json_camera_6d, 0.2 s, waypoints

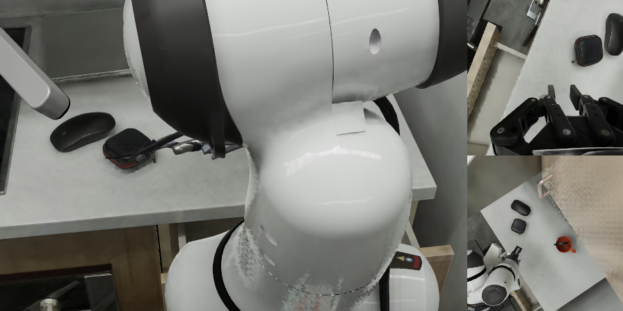R -51 -40 1077, -26 60 75, -50 -75 42, 27. Camera 990, 0 -74 -67
{"arm": {"position": [-0.051, -0.040, 1.077], "rotation": [-0.822, 0.268, -0.502, -0.504, -0.753, 0.423], "gripper": 0.027}}

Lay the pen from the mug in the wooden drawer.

{"arm": {"position": [-0.055, -0.059, 1.085], "rotation": [-0.815, 0.295, -0.498, -0.525, -0.741, 0.420], "gripper": 0.027}}
